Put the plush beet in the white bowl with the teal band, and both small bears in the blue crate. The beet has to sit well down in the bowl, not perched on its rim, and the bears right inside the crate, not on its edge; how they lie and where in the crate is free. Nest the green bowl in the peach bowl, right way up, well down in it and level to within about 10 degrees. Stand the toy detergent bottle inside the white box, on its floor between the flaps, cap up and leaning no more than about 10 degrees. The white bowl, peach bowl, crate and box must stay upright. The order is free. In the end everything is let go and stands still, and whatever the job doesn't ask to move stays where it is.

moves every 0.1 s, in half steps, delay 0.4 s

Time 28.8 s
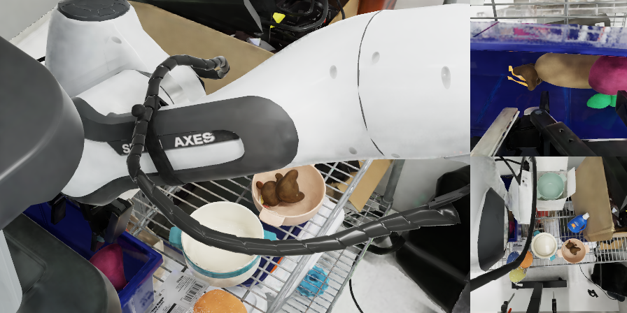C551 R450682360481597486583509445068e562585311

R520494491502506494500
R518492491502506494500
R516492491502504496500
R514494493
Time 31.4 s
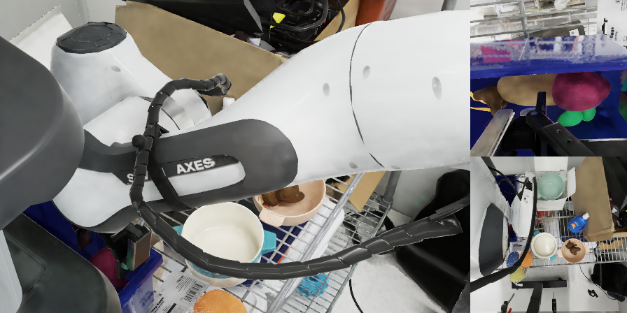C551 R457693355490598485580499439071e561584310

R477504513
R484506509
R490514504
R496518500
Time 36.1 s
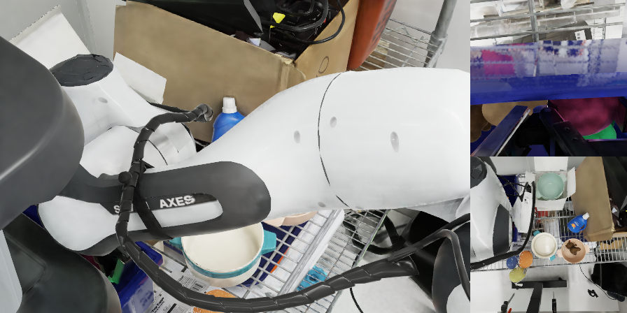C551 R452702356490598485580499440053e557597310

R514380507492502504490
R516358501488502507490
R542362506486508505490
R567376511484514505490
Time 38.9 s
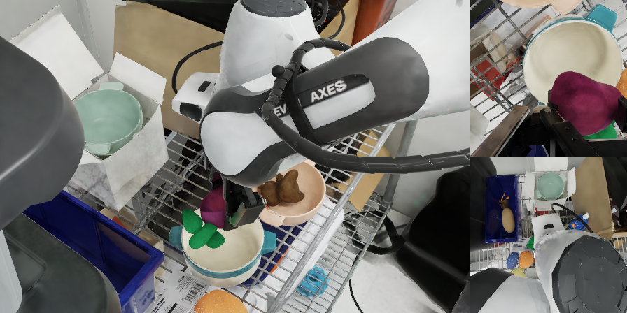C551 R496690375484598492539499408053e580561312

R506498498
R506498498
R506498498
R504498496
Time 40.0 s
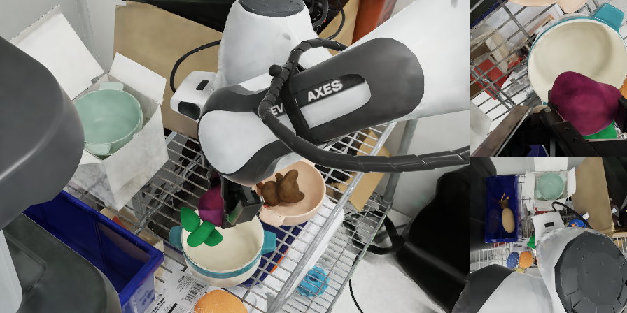C551 R496691376484598493539500408053e579562312

R519562513511504479490
R515564519507504488490
R511562524506504492490
R503544522506504496490
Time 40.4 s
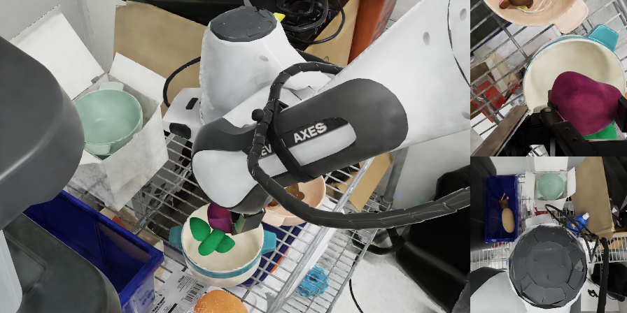C551 R500695375497600500540501408053e574563309

R495538516506504498490
R491534512506504498490
R488532511508504500490
R488528511508502500490
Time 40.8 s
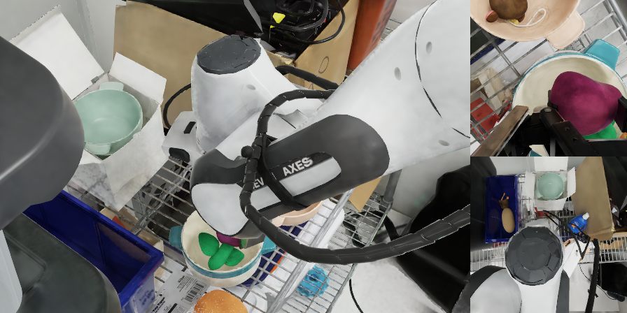C551 R503703375504600502540500408053e571567309

R488526509508502500490
R490526508506502498490
R490526508506504498490
R490528508506504500490
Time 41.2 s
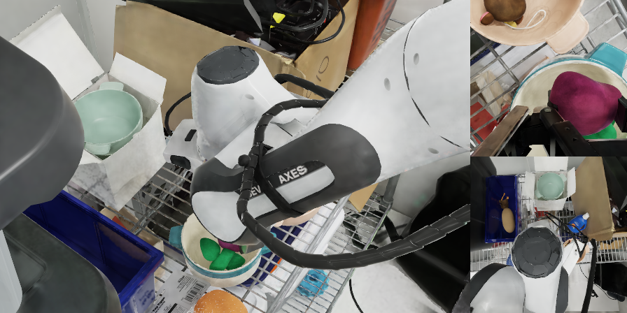C551 R503707375504600501540500408053e569570310

R490528508506504500490
R490522508506502500490
R490516508506502500490
R490512508506502500490
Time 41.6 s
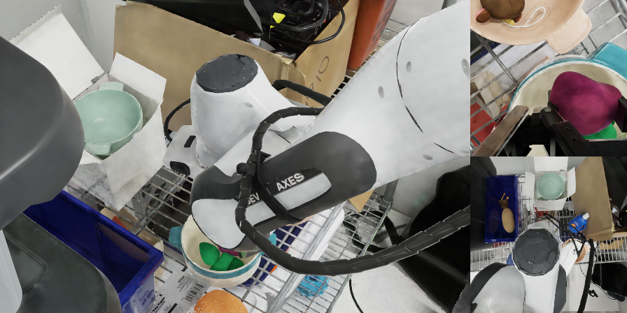C551 R502709375504600502540500408052e569572310

R490510508506502500490
R490510508506502500490
R492510506506502500490
R492508502
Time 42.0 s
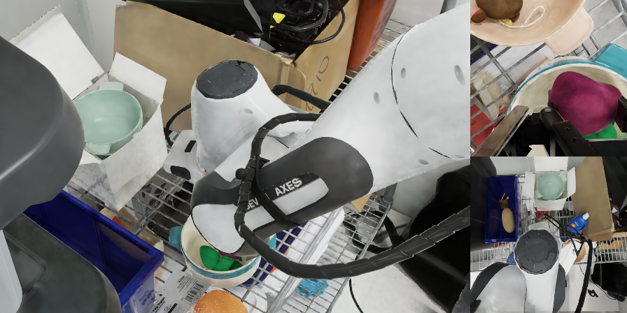C551 R502711375504600502540500408052e568573311

R496504500
hold
hold
hold
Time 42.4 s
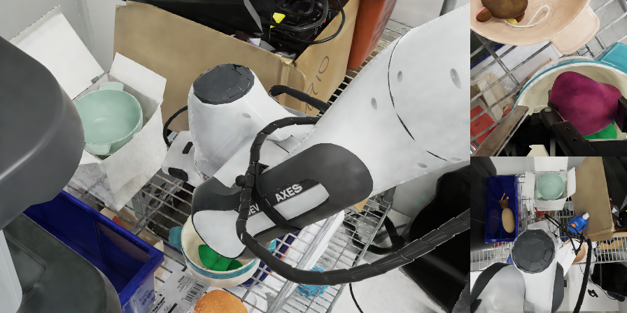C551 R502712376504600504540502408052e568574311

hold
hold
hold
hold
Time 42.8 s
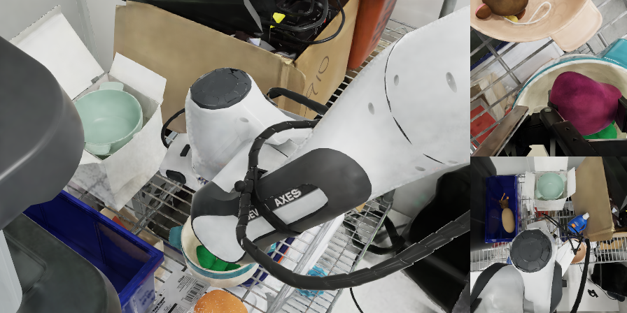C551 R501712376504600505539503408052e567574311

hold
hold
R502498500498500500514
R502498500498500500511
R502498500498500500511
R502498500498500500506
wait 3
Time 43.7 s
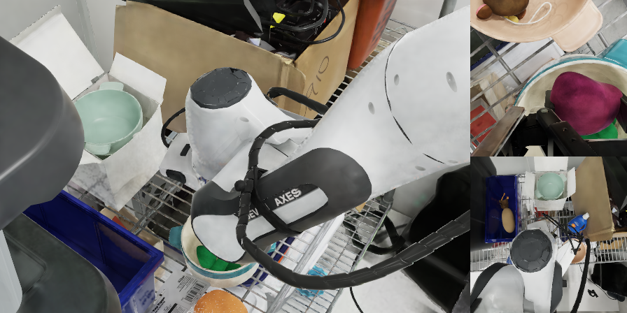C551 R501712376504600505539503408061e567574311

hold
hold
hold
hold
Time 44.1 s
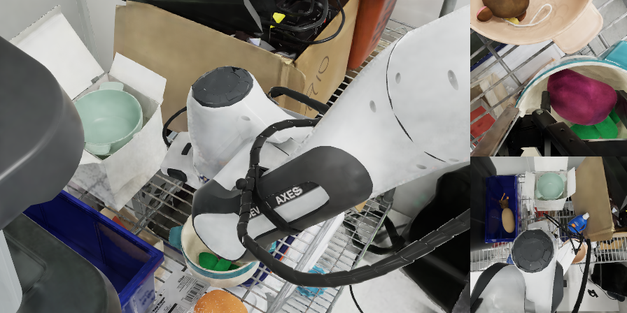C551 R501712377504600505539503408064e568574311

hold
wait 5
R500480498
R498460498
R498428496
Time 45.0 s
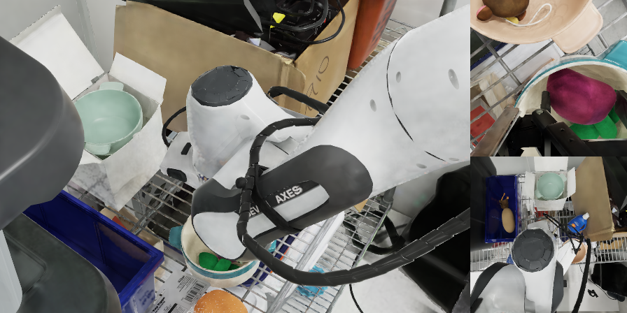C551 R501712376504600504539502408064e568574311

R500400496
R518398507500488504500
R539406518500474510500
R568436537501458516500
R588460550501446520500
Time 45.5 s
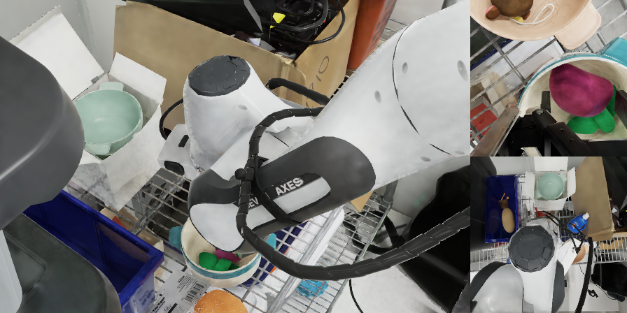C551 R501707377504600504539502408064e569571311

R595484560503438524500
R593498562505436526500
R587512560505434528500
R579520559505434530500
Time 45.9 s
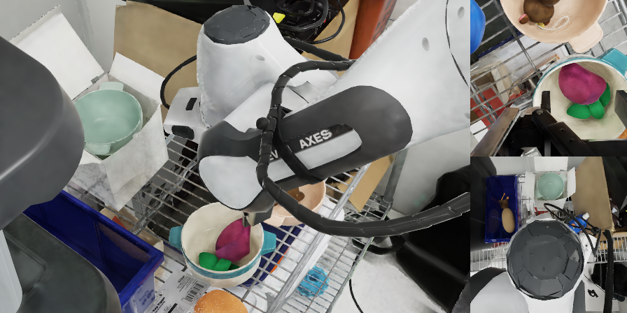C551 R504693382500600504552504415064e576563311

R560522547505446526500
R542524540505456522500
R515522523505474516500
R492520508505486512500
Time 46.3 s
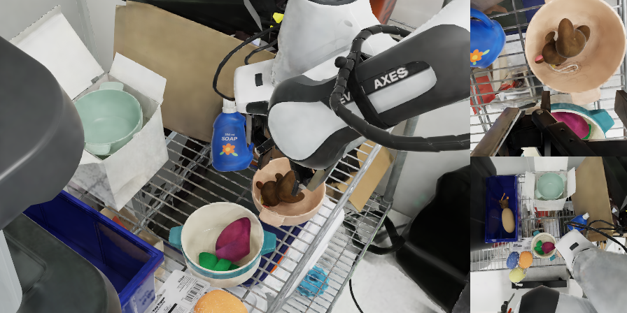C551 R520692393488599502577511437064e590560318

R478518501504496510500
R476516499502500508500
R482514501502502506500
R488516505502502506500
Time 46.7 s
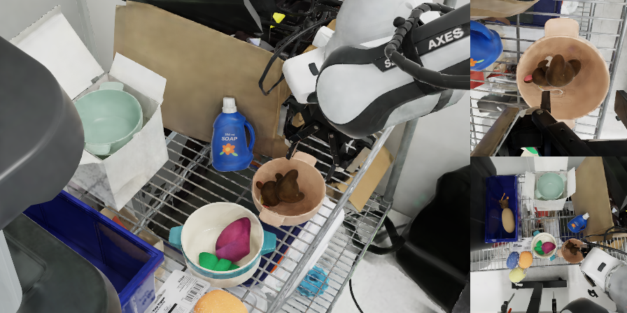C551 R529693399480598499588517455064e600561323

R492514506502502504500
R494512504
R496506502
hold
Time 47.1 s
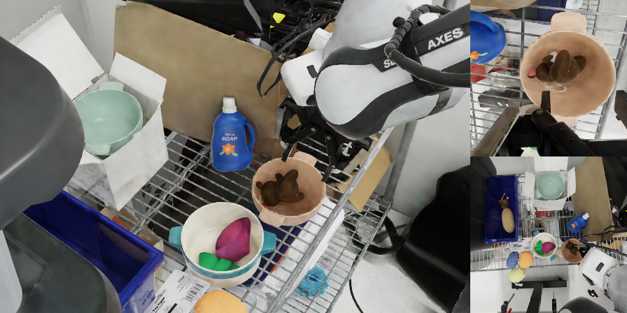C551 R527694398478598499588519457064e601562324

R500498502
R500496502
R500496502
R500496502
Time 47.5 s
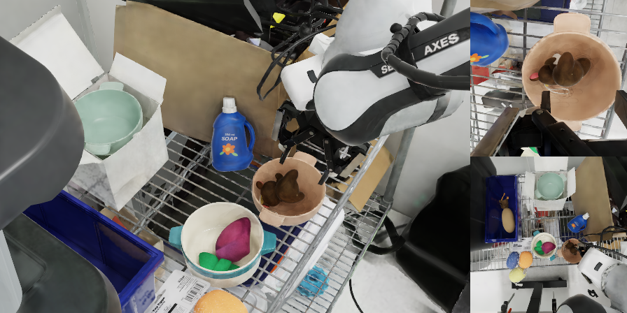C551 R527696398477597499587521456064e600563325

hold
hold
hold
hold
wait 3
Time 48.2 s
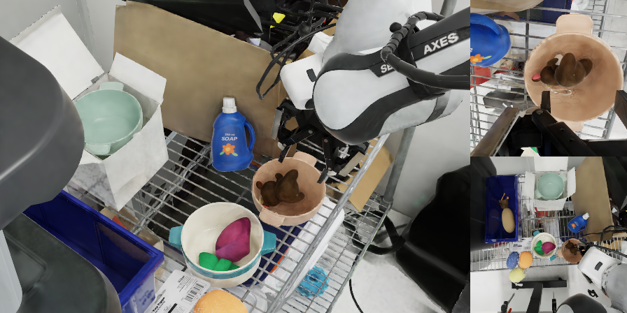C551 R526695399476597500587521456064e600563325

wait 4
R492524502500504500500
R484546505500506500500
R482552507500506500500
R476562509500508502500
R477562513502508502500
R479558515502508504500
R481552515502506504500
R481544515502506504500
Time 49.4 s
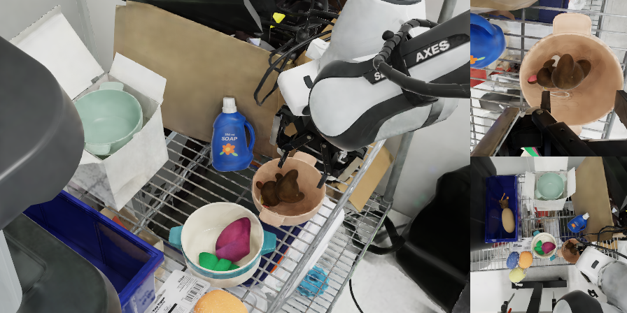C551 R526699398478598499588520456064e598565326

R483538515504506502500
R483534513504506502500
R485534513504504502500
R484534511504504502500
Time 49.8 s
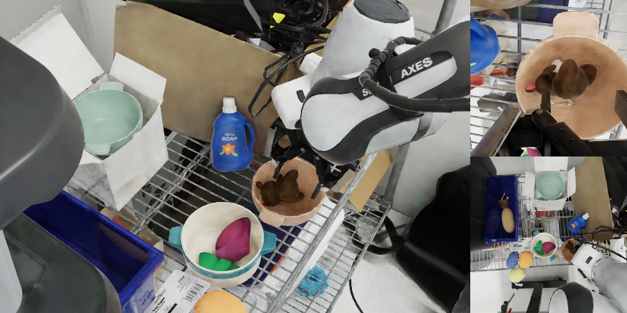C551 R525705398478597498587519455064e596569328

R487532513504506502500
R489526513504506502500
R491520512504506502500
R491516512504504502500
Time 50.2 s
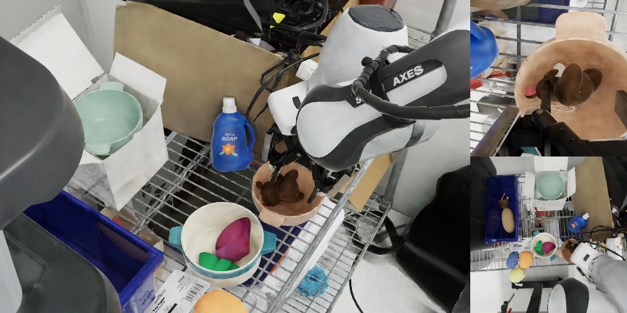C551 R523708398478597498587519455064e595572329

R492514510504504502500
R492514510504504502500
R494514508
R494512504
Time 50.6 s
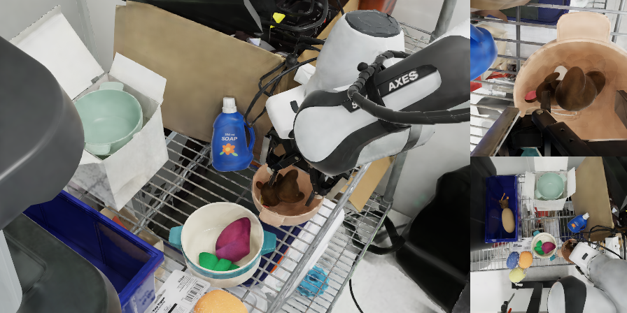C551 R523710399478597498587519455064e594573329

R496506502
hold
hold
hold
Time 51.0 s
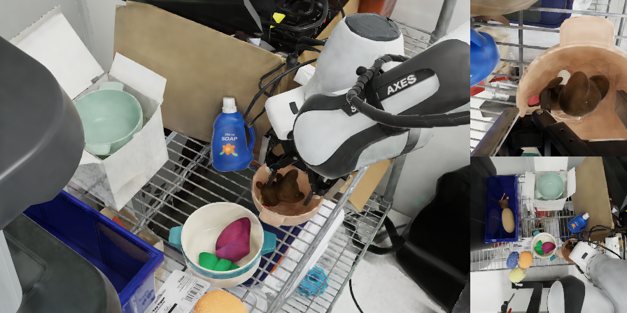C551 R522712400477597500586521454064e594574330

R498500498498500500460
R498500498498500500460
R498500498498500500460
R500502496498500500462
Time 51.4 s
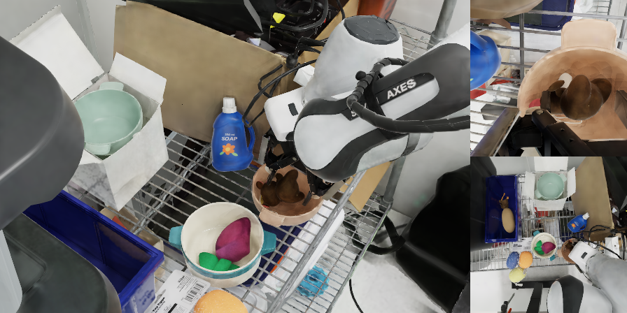C551 R522712400477597501586521454064e594575330

R502502496498500500473
R504504494498500500482
R506504494498500500482
R506504494498500500482
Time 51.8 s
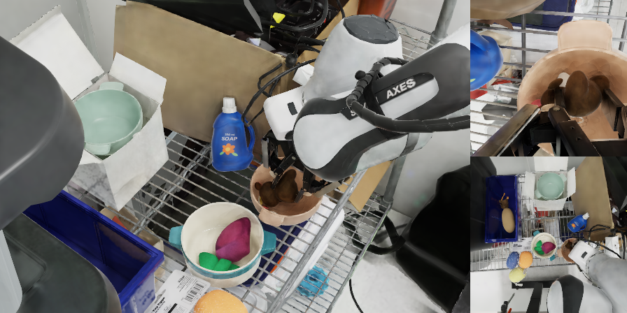C551 R522712401477597501586521454036e594575330

R506504494
R504504494
R506504494
R506504494
R506504494
R504504494
R504504494
R504504494
R504504494
R504504494
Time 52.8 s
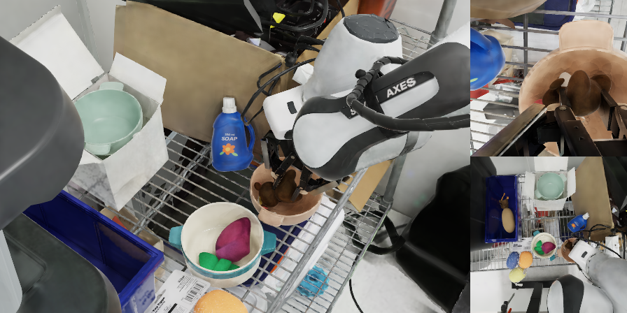C551 R521712401476597501586522453031e595575330

R504504494
R504504494
R504504494
R504504494
R504504494
R504504494
R504504494
R508478494
R510452494
R512404493
R516358493
R497326476500504498490
R478312455498510496490
R440340419492518494490
R409370392488524493490
R386400377484528491490
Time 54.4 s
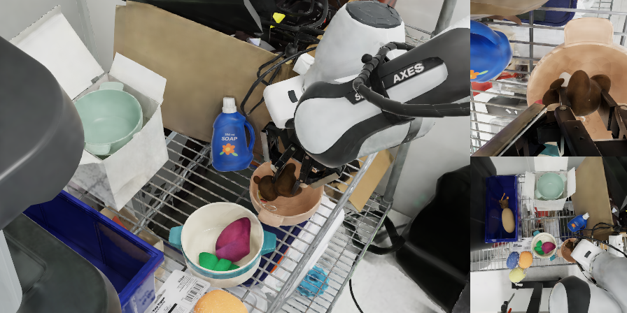C551 R521704401476597500586521453031e596571329

R374416376484530491490
R371424384484532493490
R369424398484532493490
R366432412484532495490
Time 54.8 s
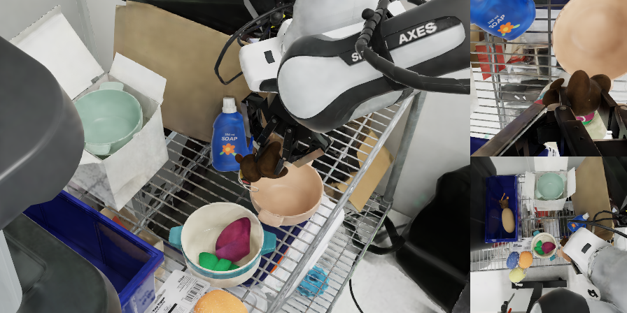C551 R511685392478597497583517446031e595560321

R360442424484532495490
R349462439484532495490
R342482449484530495490
R336504457484530497490
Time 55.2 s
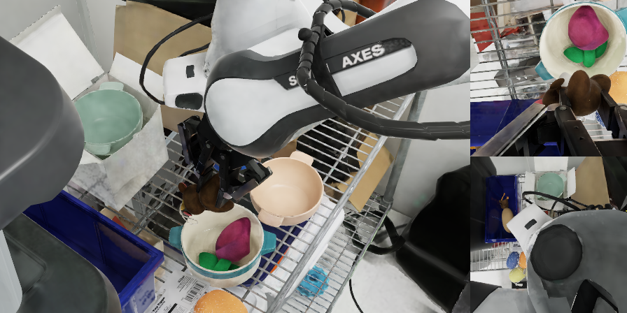C551 R491677372482598490575507434031e586559314

R332518464484530497490
R363546472488522499490
R393568481492514500490
R425578487496508502490
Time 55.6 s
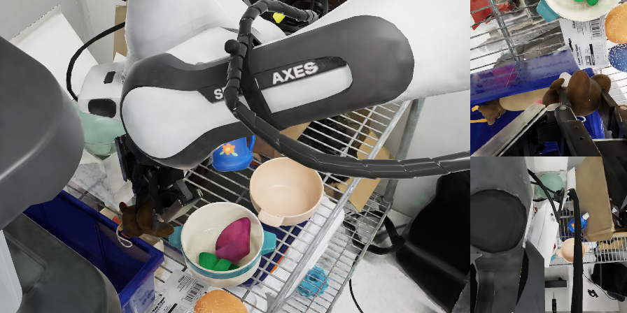C551 R472673360484598484565498424031e576564311

R448574492500506504490
R460548498
R462524502504504506490
R464496506506502506490
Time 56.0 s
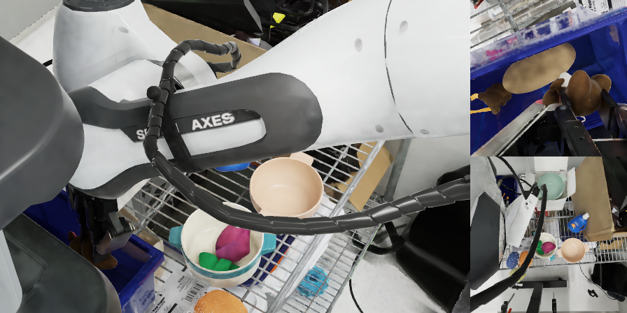C551 R455682353485597479558491419031e565580311

R468486507506502506490
R474488507506502506490
R476488507506502504490
R476486507506502504490
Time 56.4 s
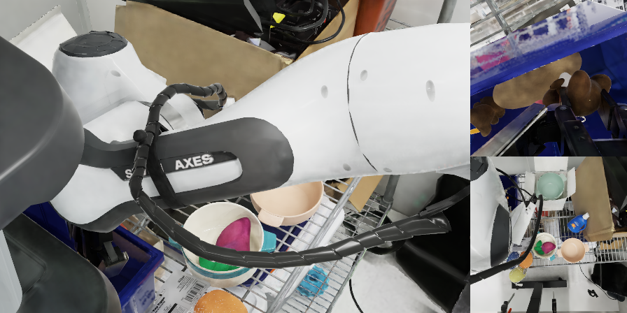C551 R453693351486596477557489418031e561589312

R478486507506502504490
R480488505504502504490
R484490503
R490492502
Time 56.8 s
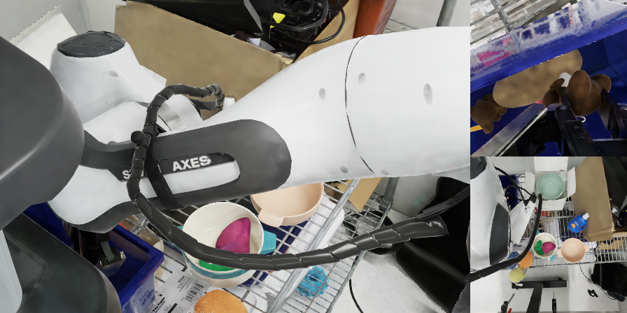C551 R452693351485596478557490418031e561589312

R496494502
hold
hold
hold
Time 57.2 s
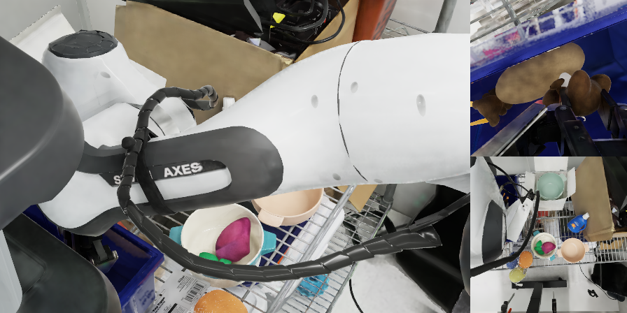C551 R449692352484597480557492418031e559590310

R502498498500500500519
R502498498500500500519
R502498498500500500519
R502500498500500500511
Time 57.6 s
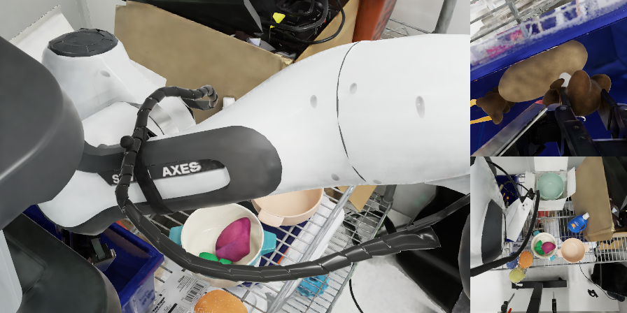C551 R449692352484597480556493418031e559590310

hold
hold
hold
hold
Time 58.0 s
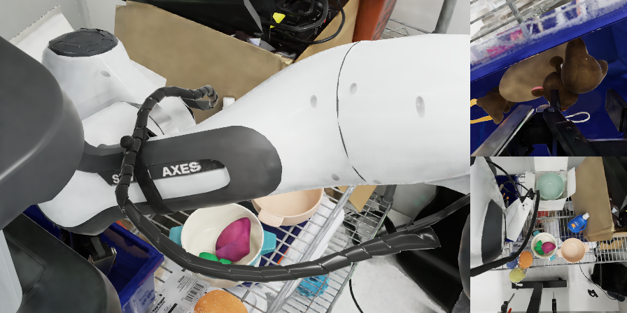C551 R449692352483597480556493418049e559590310

R504500498
hold
R504498498
R502496500
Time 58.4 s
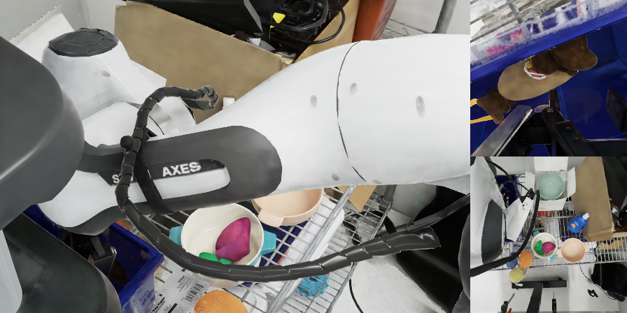C551 R449692352483597480556493418050e559590310

R502496500
R502496500
R502494500
R502496500
